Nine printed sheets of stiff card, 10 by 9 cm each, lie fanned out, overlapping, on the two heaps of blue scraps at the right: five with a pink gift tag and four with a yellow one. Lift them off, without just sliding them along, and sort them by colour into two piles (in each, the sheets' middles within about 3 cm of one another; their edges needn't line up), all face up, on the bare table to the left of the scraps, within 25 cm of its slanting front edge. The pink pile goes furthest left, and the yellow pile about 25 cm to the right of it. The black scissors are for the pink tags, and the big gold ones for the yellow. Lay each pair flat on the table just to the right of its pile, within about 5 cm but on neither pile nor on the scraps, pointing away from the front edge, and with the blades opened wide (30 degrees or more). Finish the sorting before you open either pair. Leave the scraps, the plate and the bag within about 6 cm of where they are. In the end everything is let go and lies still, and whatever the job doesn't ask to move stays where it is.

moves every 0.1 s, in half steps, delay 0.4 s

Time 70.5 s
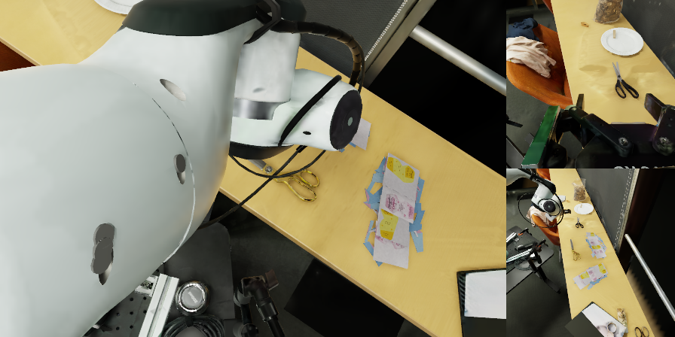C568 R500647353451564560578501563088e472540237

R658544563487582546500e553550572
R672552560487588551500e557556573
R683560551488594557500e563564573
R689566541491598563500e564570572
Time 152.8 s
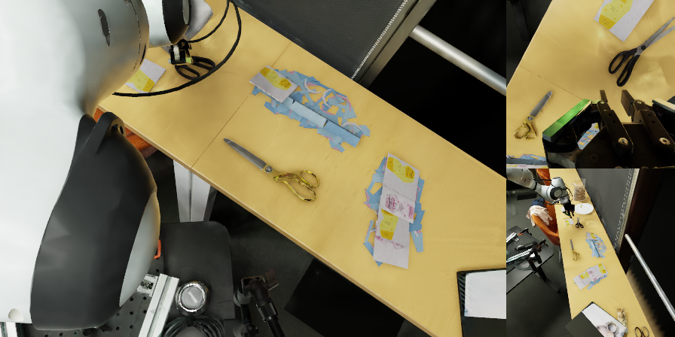C568 R497676378524596514483490598029e471558265

R575522496483446457500e507514513
R571520498480444457500e507516513
R565520498479442455500e507516513
R561520500477440457500e506516511
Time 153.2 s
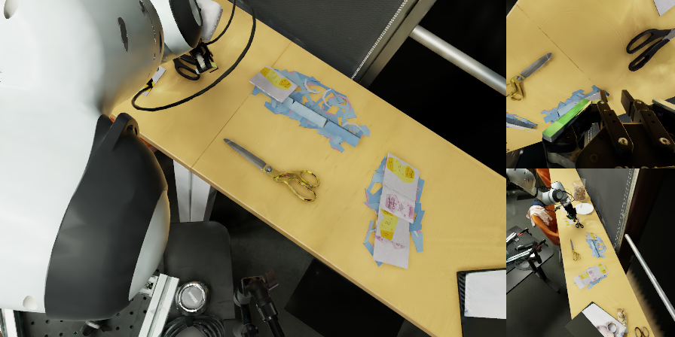C568 R510679377543589516457504590029e473560267

R557520498476440458500e506516511
R552522497473440458500e506516511
R548522496473440458500e506514511
R542522496472442460500e503514511
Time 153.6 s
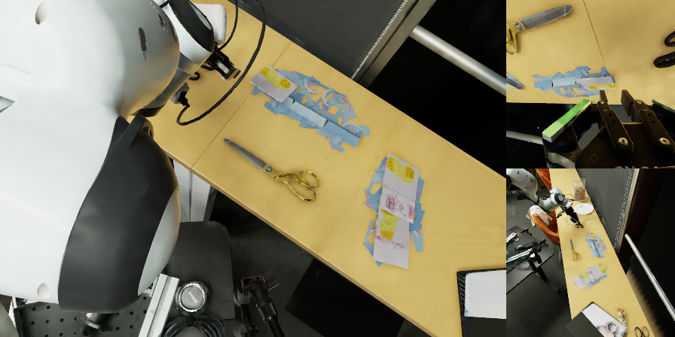C568 R521682377557579523436526572029e474562269

R538524495471442461500e503514511
R534522493471444461500e503514511
R529522492469446463500e502514510
R525524491471448464500e502512510
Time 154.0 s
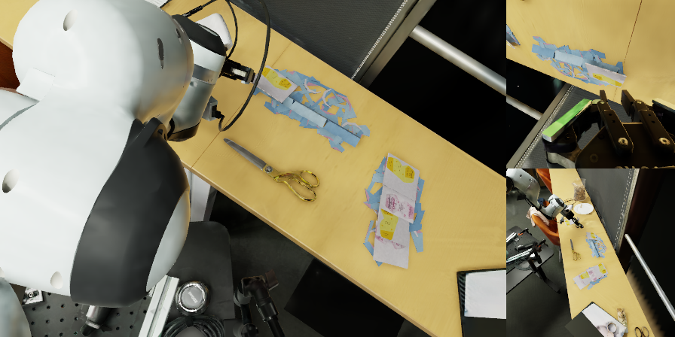C568 R529686376565569533425549544029e476564270

R522524488471448467500e500512508
R519524488472452468500e500512508
R518522487472454471500e500510508
R517520488474458473500e497510509
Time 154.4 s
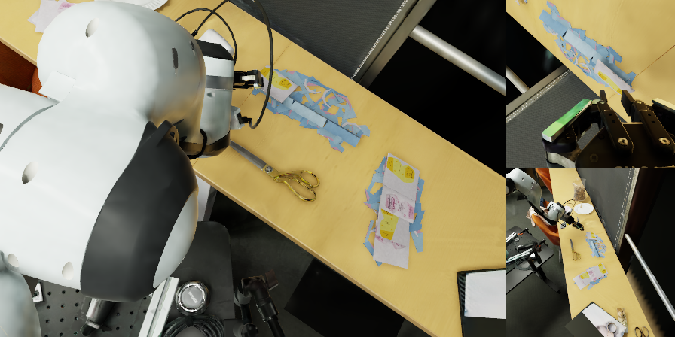C568 R533690374566563542427566517029e477566271

R514520488477462475500e497510509
R512518490478466477500e496508507
R510514490481468479500e496508507
R507512493484472482500e495506506
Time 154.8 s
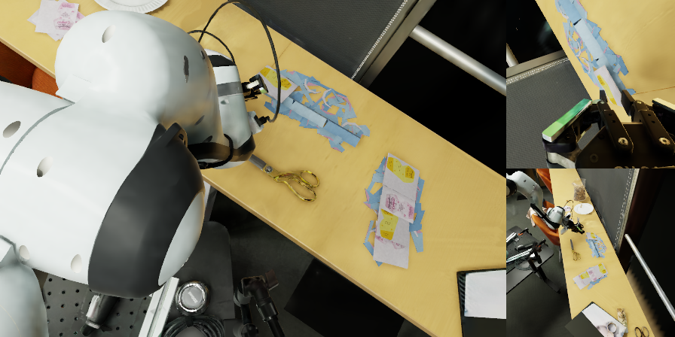C568 R537695372563559550439578485029e478569273

R505508494487478485500e493504504
R504504496490484488500e493502504
R500500500493488490500e492500503
R500496503498494493500e492500503
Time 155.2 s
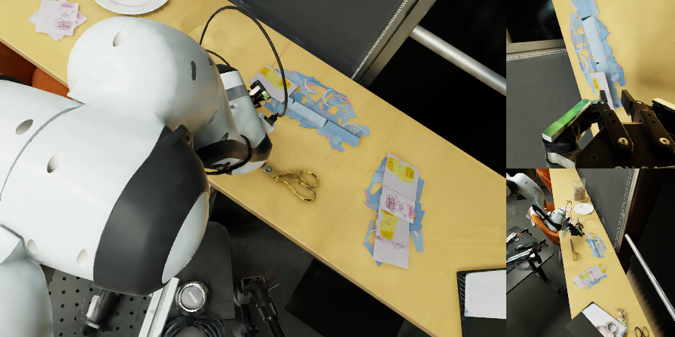C568 R539699369560559555451581467029e479570273

R499494504500496494500
R500492506
R500492506
R500492506
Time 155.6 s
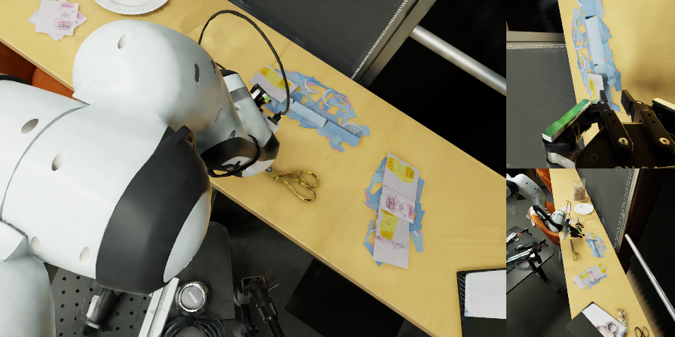C568 R539701368558559556457581460029e479571274

R500492506
R502492504
R503494503
R504494501
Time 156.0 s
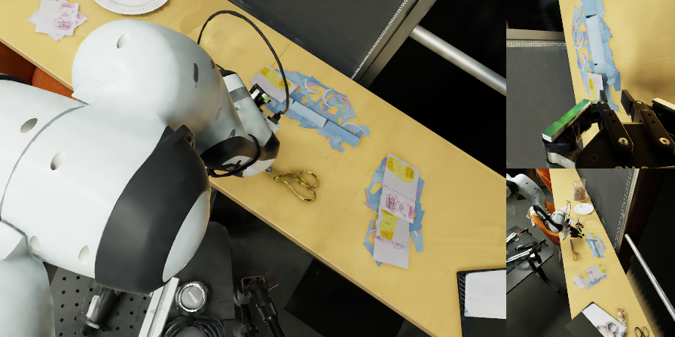C568 R539701368558559556458581459029e479571274

R503496500
hold
hold
hold
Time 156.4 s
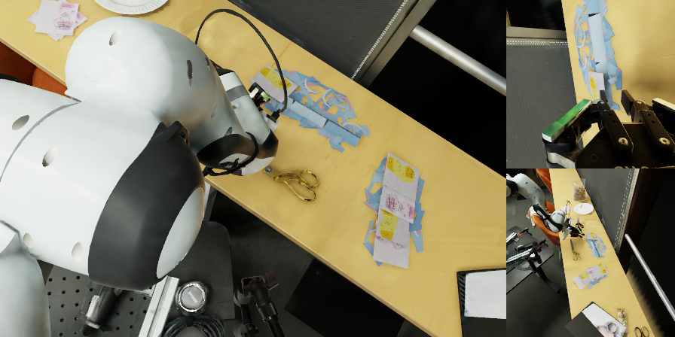C568 R539700368559558557459582459029e478571274

hold
R504508504
R512518508
R517528514
R525538518
R531536526
R535532533
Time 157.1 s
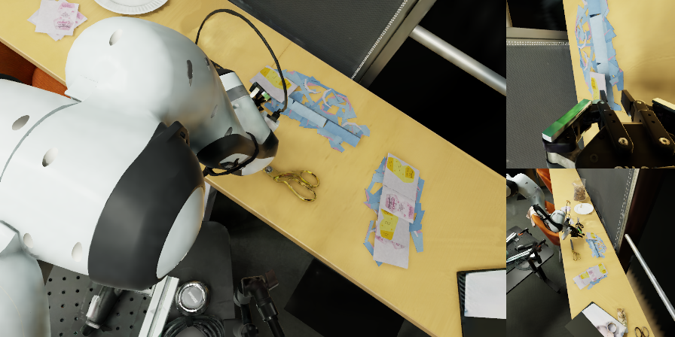C568 R540700369559557557459582459029e478571274

R534524537
R532520539
R524518530
R521518525497500506500
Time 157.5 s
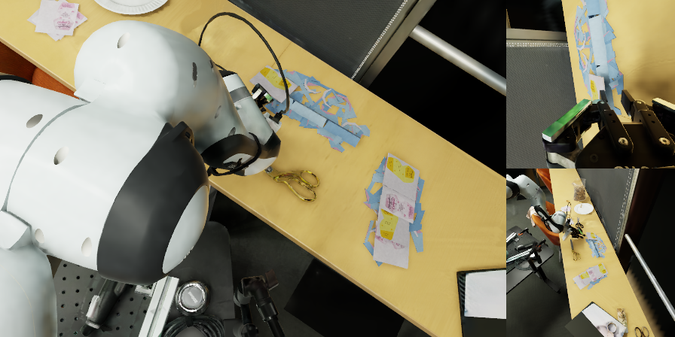C568 R542702370559557557460582460029e479573275

R520518522496500504500
R515516517496500504500
R515516517496500504500
R515518517496500504500
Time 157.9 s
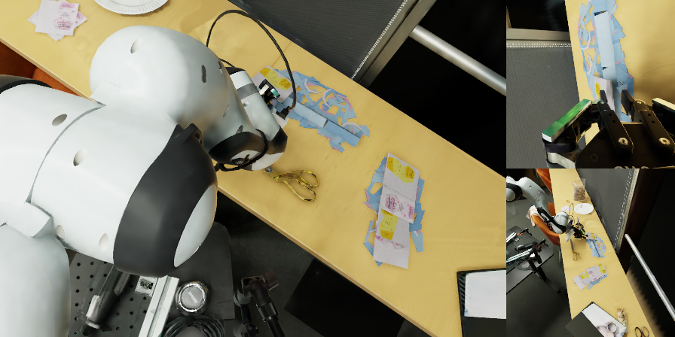C568 R546703374560555558460583462029e481577277

R516518515494500503500
R517518516493500504500
R519518518493500504500
R517518516493500504500
